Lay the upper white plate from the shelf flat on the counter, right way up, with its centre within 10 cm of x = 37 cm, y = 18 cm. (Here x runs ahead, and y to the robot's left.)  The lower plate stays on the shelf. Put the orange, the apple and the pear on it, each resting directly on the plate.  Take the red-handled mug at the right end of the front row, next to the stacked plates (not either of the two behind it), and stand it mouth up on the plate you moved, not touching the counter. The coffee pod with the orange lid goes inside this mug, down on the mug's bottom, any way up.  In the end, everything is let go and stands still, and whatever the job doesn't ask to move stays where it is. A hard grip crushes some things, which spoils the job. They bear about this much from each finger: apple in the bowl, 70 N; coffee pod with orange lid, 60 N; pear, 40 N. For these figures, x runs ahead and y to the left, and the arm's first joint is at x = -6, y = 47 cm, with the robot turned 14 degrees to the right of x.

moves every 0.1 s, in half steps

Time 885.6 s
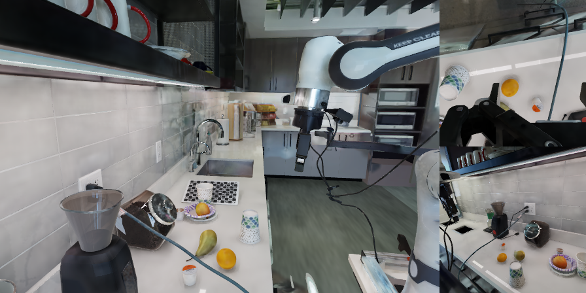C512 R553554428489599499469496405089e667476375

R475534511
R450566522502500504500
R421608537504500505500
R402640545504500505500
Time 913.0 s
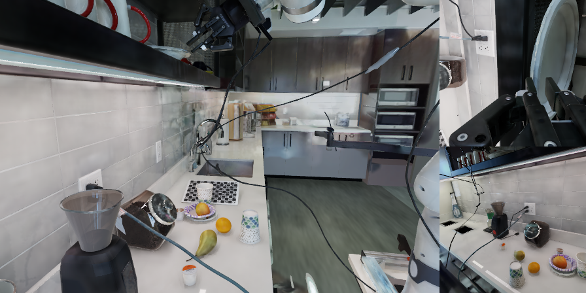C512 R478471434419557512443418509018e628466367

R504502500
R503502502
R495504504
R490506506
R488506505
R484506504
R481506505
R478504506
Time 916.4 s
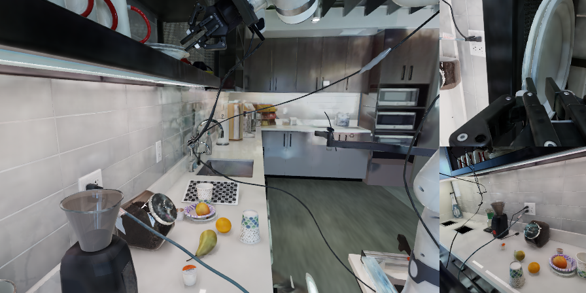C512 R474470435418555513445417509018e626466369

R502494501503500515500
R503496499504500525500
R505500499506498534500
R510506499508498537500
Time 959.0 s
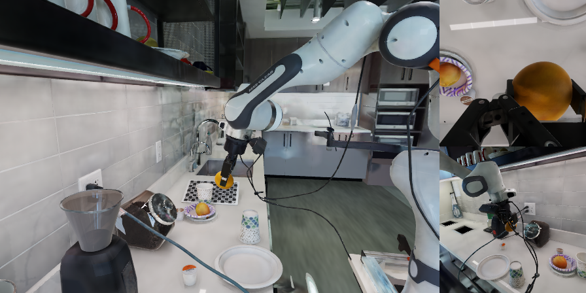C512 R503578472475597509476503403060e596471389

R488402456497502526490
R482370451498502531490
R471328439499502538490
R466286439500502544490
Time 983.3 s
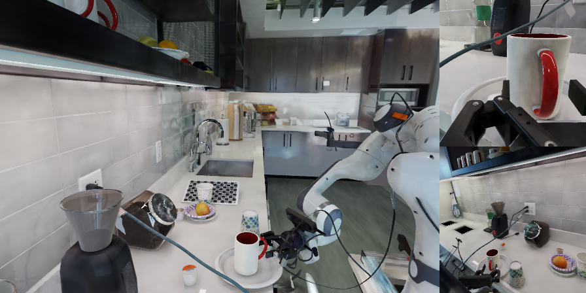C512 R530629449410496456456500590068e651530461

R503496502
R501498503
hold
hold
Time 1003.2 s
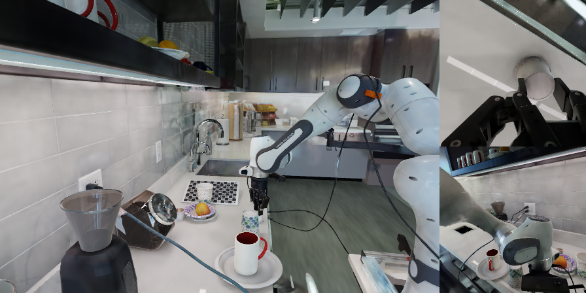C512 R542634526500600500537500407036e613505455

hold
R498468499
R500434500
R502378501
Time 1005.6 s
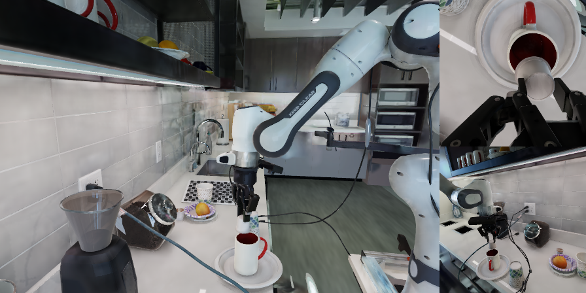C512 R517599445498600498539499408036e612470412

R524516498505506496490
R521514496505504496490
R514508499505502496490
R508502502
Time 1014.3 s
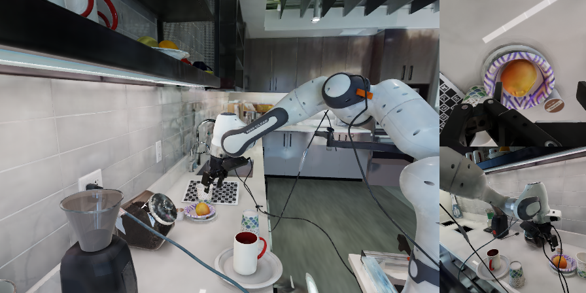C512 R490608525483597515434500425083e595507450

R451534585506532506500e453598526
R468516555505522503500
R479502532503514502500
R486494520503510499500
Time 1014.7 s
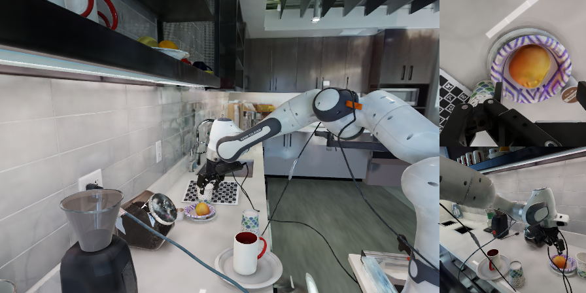C512 R486612532482597517428499431083e590517453

R489490515504508498500
R490492510504506498500
R491496508
R494502503
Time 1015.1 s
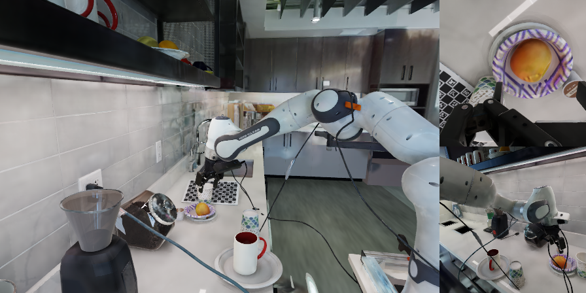C512 R485611533483597519426500433083e589518452

R498504503
R501504503
hold
hold
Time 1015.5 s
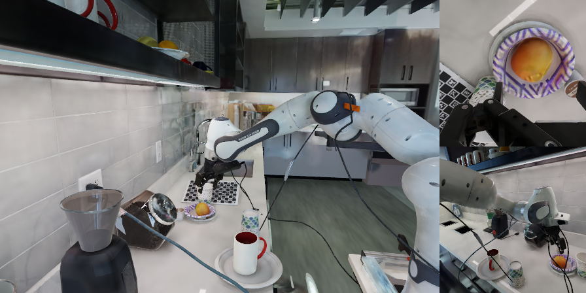C512 R485612534483597519426500433083e589519453

hold
R501498498
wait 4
R499530502
R495564504
R488598509
R480620518
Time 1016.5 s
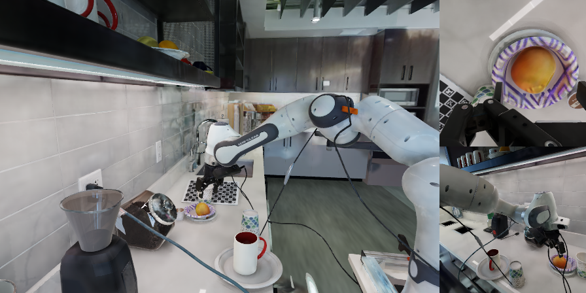C512 R485617533485597518426501433083e588522453

R473610526
R470592529504500505500
R469572530505498507500e474592501
R470558531508498507500e476588498
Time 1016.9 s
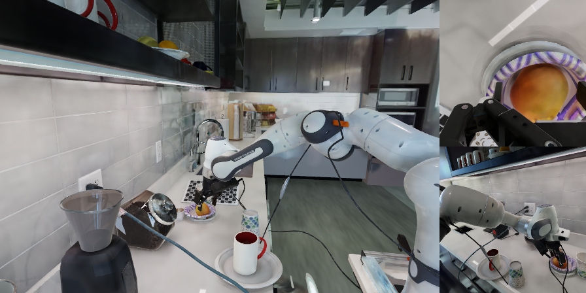C512 R483634534486598517425501433083e584535454

R475538527505498507500
R481522521503500506500
R484508516501500505500
R485500510
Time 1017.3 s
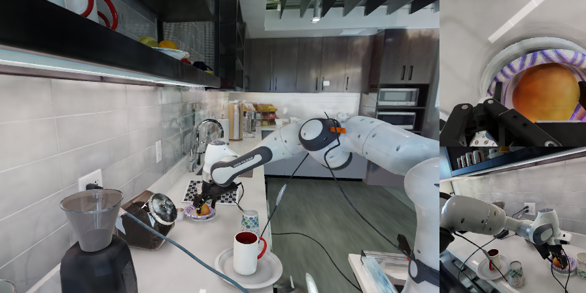C512 R482637537485597518425500434083e583541454

R487500506
R489502503
R492502502
R495502501
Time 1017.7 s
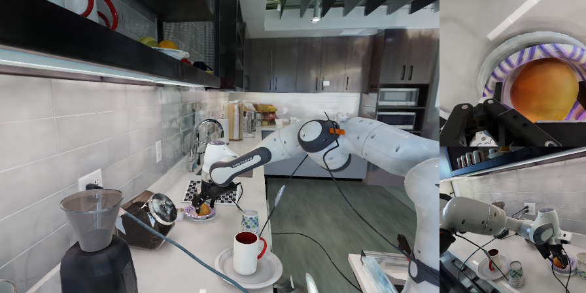C512 R481637537484597519425500434083e582542454

hold
hold
hold
hold
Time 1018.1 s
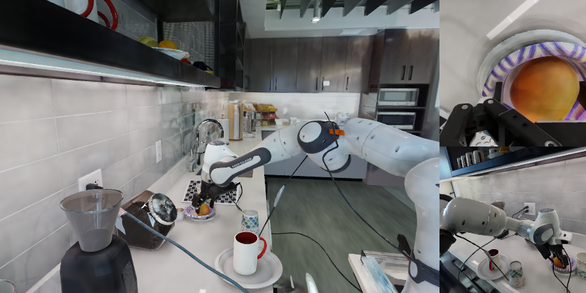C512 R481637537483597519426500433083e582543453

hold
R501500498500500500460
R501500498500500500460
R500502496500500500460
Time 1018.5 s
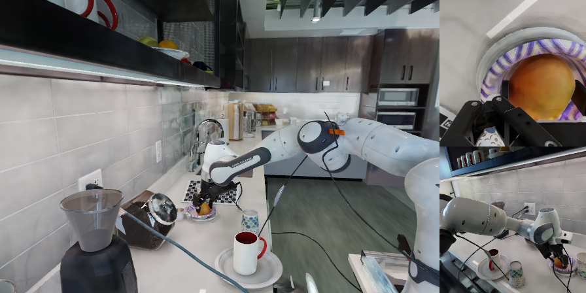C512 R480637538483597519426500433066e582543453

R503506495500498500460
R504506493500500500460
R504506493500500500460
R504506493500500500460
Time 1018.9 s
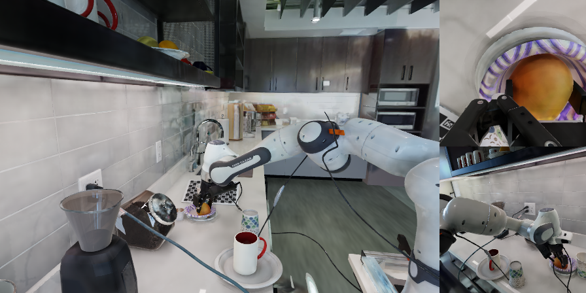C512 R480637538483597519426500433062e581543453

R504506493
R504506493
R503506495
R503506495
R504474493
R507442492
R512392475
R518342462502500504490
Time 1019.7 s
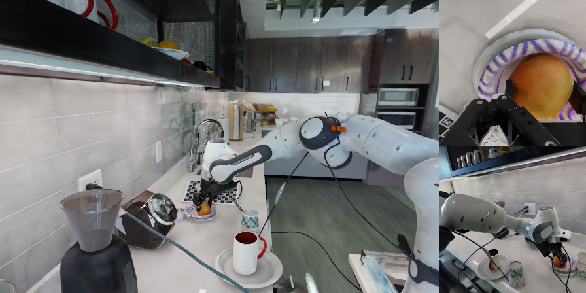C512 R480633536482597519427500432062e584537454

R530318425506498506490
R546318393509498508490
R564334361512498507490
R580366329511494504490e621288438
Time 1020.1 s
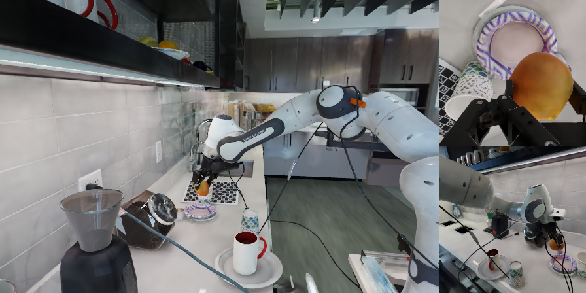C512 R480602530473593525426496433062e595513452

R590402296507492500490e615302417
R591428275505488499490
R590434277508490498490
R587414301512492500490
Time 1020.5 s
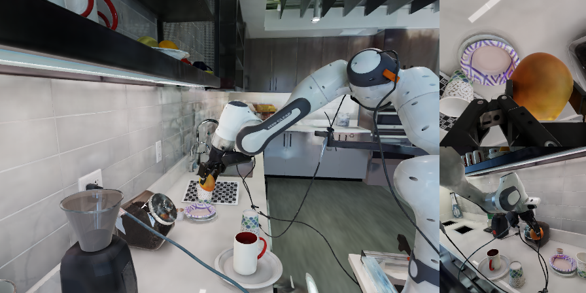C512 R487590501467592524431494428062e609490441

R580380338516496505490
R570358374519500507490
R559386418521502503490
R546412448522502499490e518428353
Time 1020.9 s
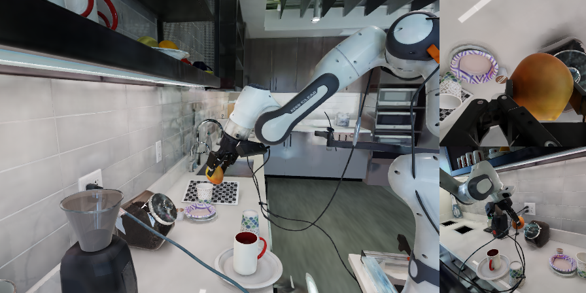C512 R495573479463589526432493427062e618473420

R531432462519500499490e521456396
R512438475514498504490
R500418463511498509490
R492410465509498512490
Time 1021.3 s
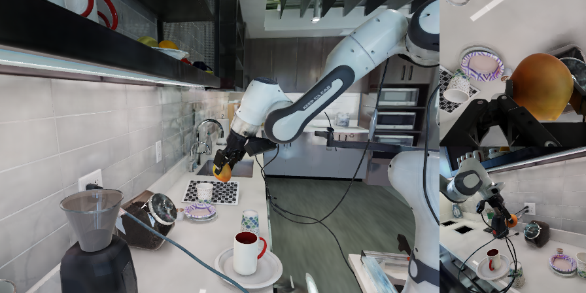C512 R501569473465588532433500426062e622468409

R488370445510496515490
R492334426510494519490
R492298414510492522490
R497276413508492526490
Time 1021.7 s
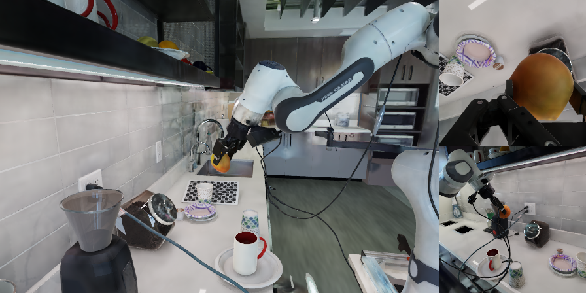C512 R499554461461585536435502424062e632468408

R502266420508494526490
R504264429509494524490e613526505
R502264437512496523490e587520497
R499264442513498521490
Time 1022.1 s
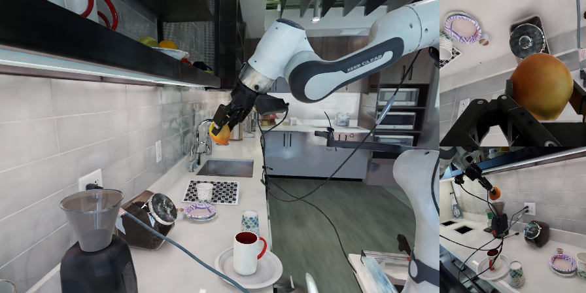C512 R498531449453580537438500421062e646470409

R496266442511498520490
R496268440511498520490
R494268439510498519490
R496268435511496518490
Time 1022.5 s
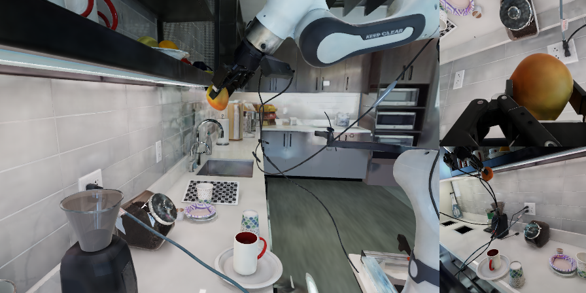C512 R496501438445573541440500420062e650471406

R495268432511496518490
R496268431511494518490e482488476
R483276434509494517490e461482468
R466284439510494515490
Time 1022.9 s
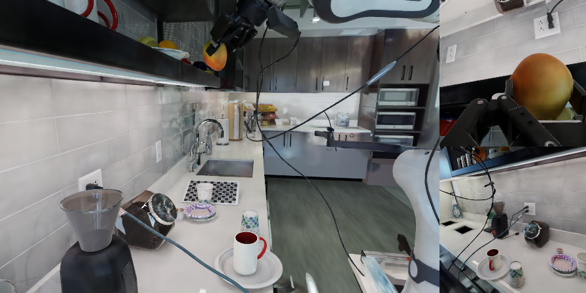C512 R494474428438566542443500418062e647469404

R428324461509496512490
R396360477507498508490
R372406493506500506490
R360432502
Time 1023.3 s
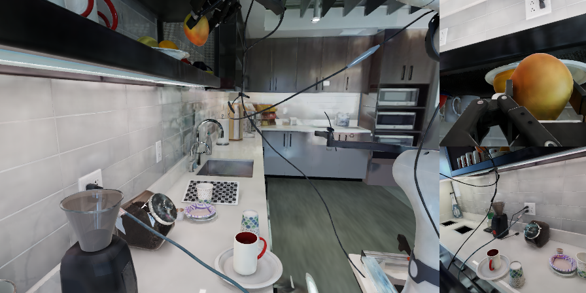C512 R480463425437564544443500418062e634466398

R360448507504498505490
R366454508503498506490
R400468505504496509490
R433482500505496512490
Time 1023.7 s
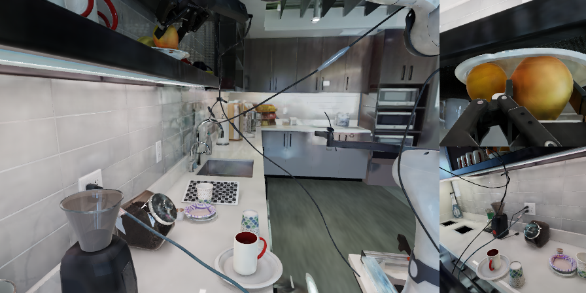C512 R462469428439565545442502418062e616465393

R465486493503494511490
R486486492500494512490
R499486490498496511490
R499496490499496509490
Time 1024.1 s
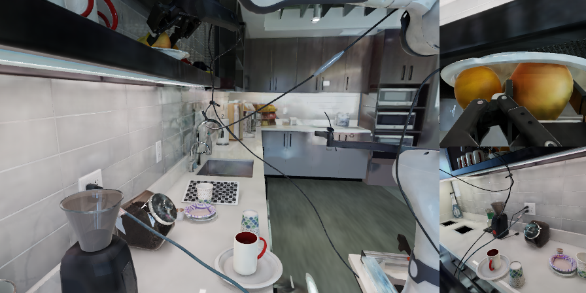C512 R458471429438564545443503418062e613465392

R502494489498496508490
R502494489498498508490
R502494489499498506490
R502494489499498506490
